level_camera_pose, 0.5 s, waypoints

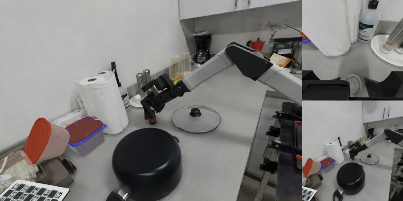R -60 412 662, -73 55 41, 48 0 88, 73. Camera 466, -6 44 89, 99 13 0
R485603416427555541548500588073

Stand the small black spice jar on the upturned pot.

R486604415428557540549500587074
